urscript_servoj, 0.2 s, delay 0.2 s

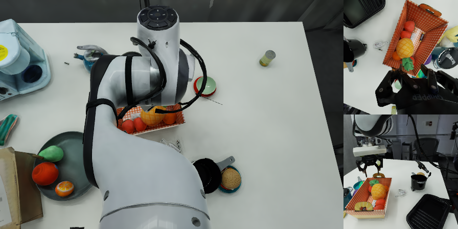R joints 9 36 -12 -84 10 120 54, 717 6 162, 1 4 -100, 86 51 3, 66. Camera 450 0 782, 29 -3 -96, -11 -99 0
servoj([0.1553, 0.6301, -0.2034, -1.4664, 0.1713, 2.1007, 0.9475])
rq_move(64)

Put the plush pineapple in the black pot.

servoj([0.1613, 0.6336, -0.2184, -1.4533, 0.1413, 2.0742, 0.9507])
